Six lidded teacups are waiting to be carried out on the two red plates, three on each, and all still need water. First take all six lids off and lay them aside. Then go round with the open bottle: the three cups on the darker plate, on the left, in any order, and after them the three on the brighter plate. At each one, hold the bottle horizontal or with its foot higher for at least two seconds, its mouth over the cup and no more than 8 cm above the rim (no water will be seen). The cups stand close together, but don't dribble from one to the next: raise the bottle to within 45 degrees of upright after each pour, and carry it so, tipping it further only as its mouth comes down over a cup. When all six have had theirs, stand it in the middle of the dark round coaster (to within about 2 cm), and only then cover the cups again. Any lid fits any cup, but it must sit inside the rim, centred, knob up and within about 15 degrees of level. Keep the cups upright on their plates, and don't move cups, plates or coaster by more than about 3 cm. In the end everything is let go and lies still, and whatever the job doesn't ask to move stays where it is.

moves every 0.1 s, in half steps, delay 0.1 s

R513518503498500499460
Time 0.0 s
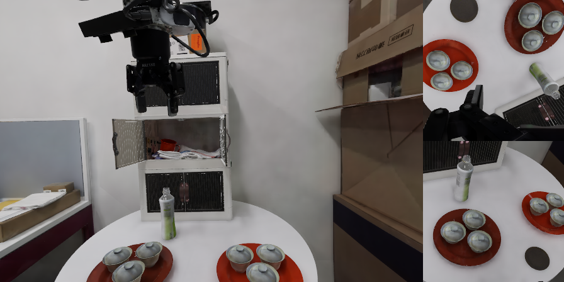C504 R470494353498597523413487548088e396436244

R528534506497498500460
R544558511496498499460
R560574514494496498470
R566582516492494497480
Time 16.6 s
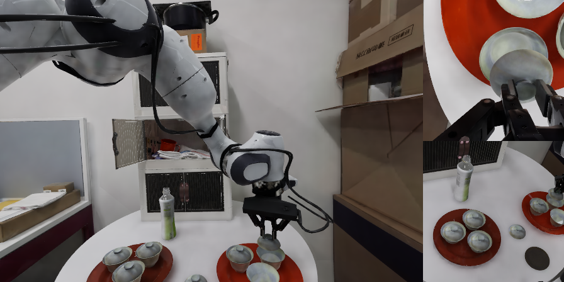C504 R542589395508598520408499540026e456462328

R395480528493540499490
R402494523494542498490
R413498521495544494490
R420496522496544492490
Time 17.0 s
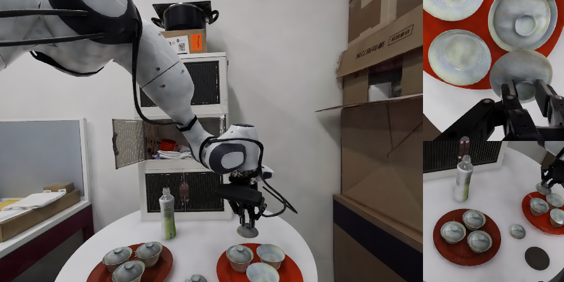C504 R527585402507598517417497556026e446456331

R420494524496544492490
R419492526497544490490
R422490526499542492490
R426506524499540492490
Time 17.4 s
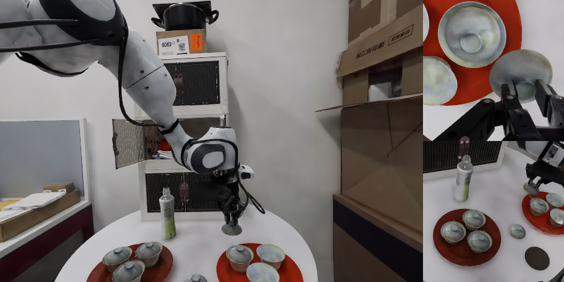C504 R514586408510599514430497571023e437455335

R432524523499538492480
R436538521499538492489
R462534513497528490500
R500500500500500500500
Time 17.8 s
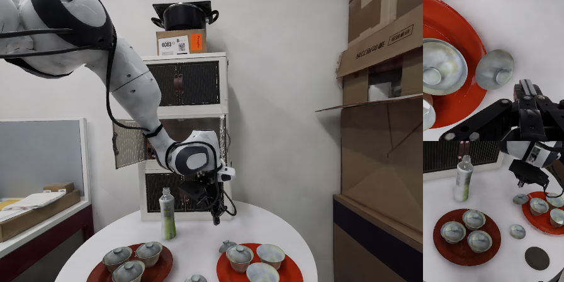C504 R501589413512599511443498582000e430455338

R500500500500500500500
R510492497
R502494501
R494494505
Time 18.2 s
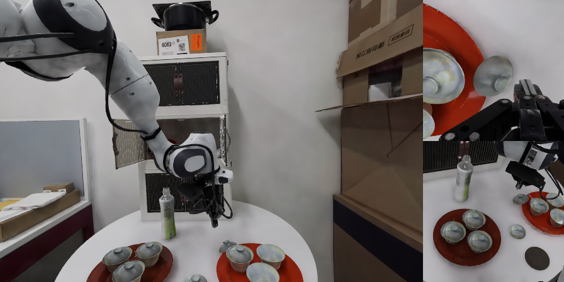C504 R501590413512599510445498583000e429456339

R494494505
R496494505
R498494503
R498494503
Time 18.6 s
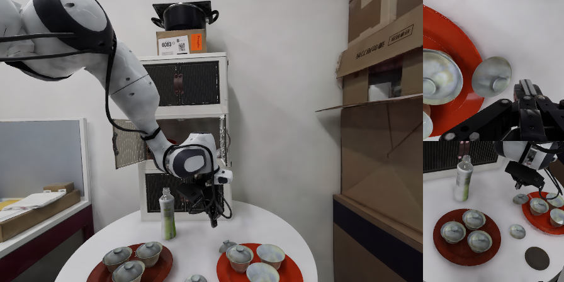C504 R500590413511599510444498583000e429456339

R499494502
hold
hold
hold
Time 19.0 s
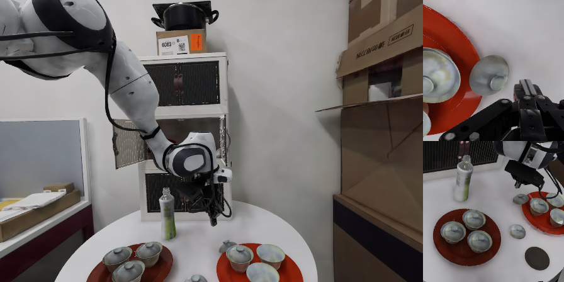C504 R500589414511599511444497583000e429455339

hold
hold
hold
R498510496495502496540
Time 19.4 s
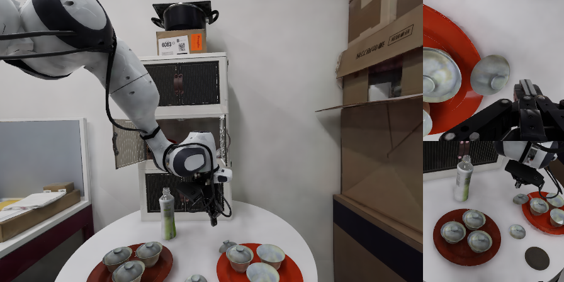C504 R500589414512599511445498583000e429455339

R498518493489502491540
R496534489479504484540
R494550488472504478533
R503556492466500472525
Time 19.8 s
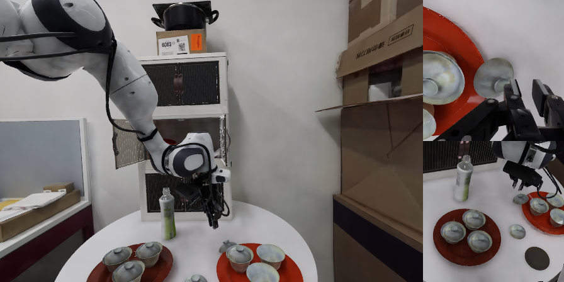C504 R499591412515599506446503584025e427456340

R515554504463496469516
R535542517464490467507
R551530529467484467500
R563522536469480468500
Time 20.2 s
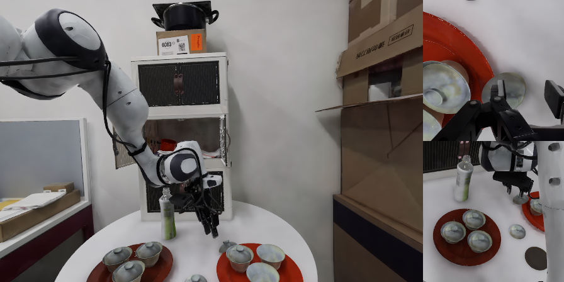C504 R498598410526596490446524580046e420463347

R563516539470478470500
R552510535478482476500
R539516528485486481500
R530518520490490487500
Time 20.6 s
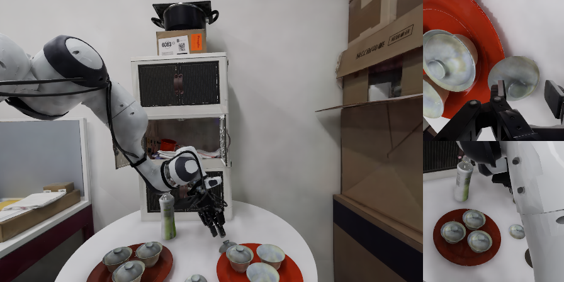C504 R505600413538591481442539572046e417472353

R525518514491494488500
R521518512493494489500
R517512513495496491500
R515512514496496492500
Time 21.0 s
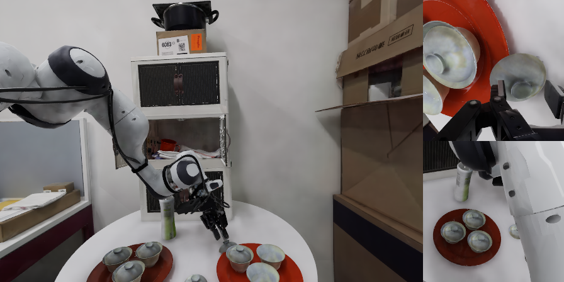C504 R507603412541589479442543569046e416476355

R515512514498496493500
R514514511498496493500
R515512514499496494500
R513508515499496494500
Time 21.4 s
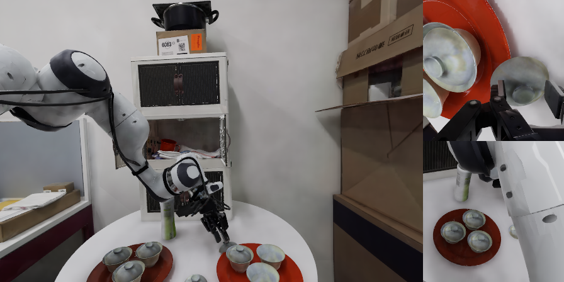C504 R508605412541588478442544569046e416478355

R514504518499496494500
R513502520501496496500
R513502520501496496500
R511502519501496496500
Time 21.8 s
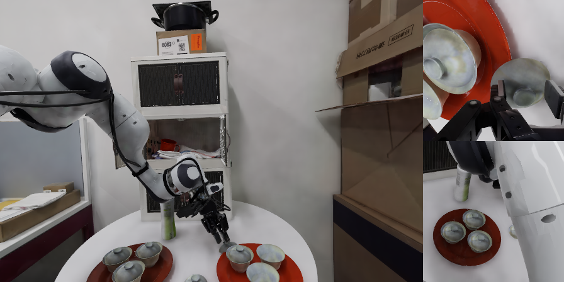C504 R508605411542588478442544569046e416478356

R511504516501496496500
R506504512
R504502508
R501500506
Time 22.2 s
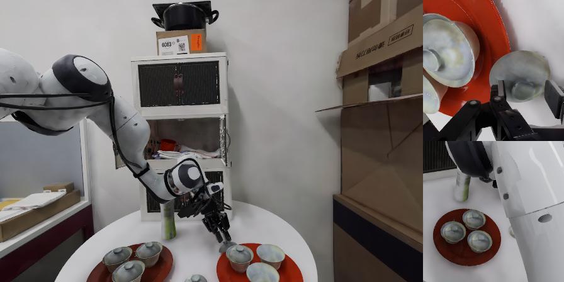C504 R510606413543588479442545568046e417480356

hold
R497498500
R496498499
R495500496
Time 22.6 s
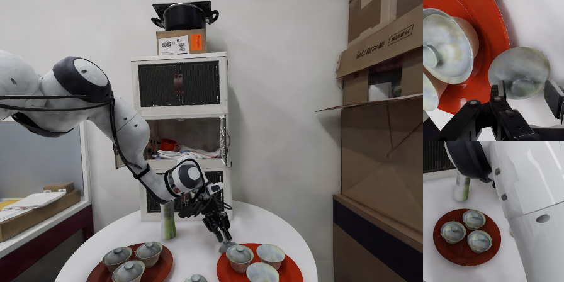C504 R510606414544587479442546568046e416481357

R495500496
R496502495
R496502495
R496500495
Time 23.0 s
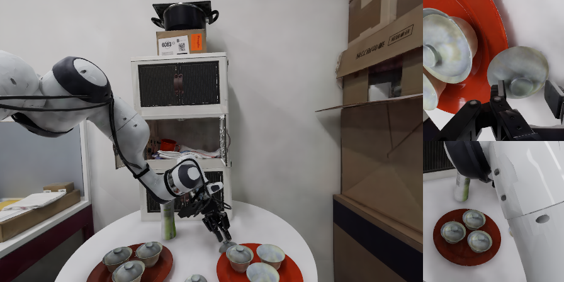C504 R510606414544587479442545568046e416481357

R498500496
hold
hold
hold
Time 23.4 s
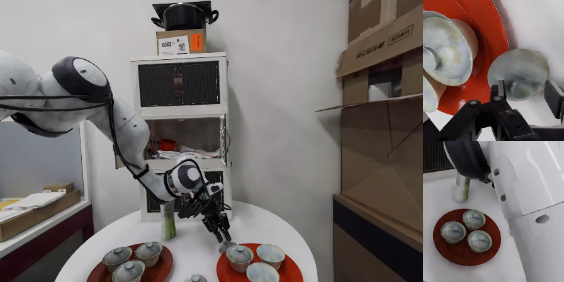C504 R510606414544587479442545568046e416481357

hold
R501500496
R503502492
R503502492
R504500495
hold
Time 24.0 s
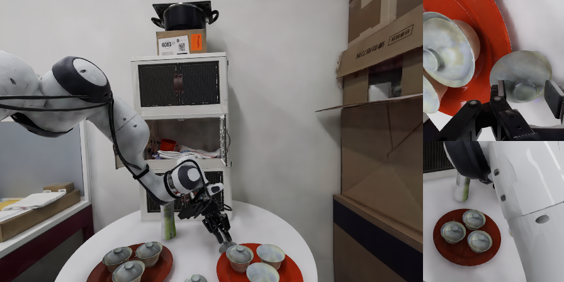C504 R510606413544587479442546568046e416481357

R500498500
R499500502500500500460
R499500502500500500460
R499500502500500500460
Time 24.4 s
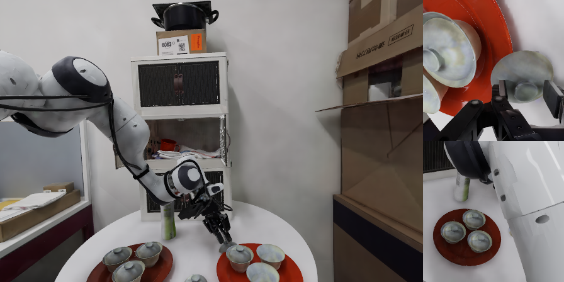C504 R510606413544587479442546568038e416481357

R499500502500500500467
R499498502499500502475
R499498502499500502475
R499498502499500502475
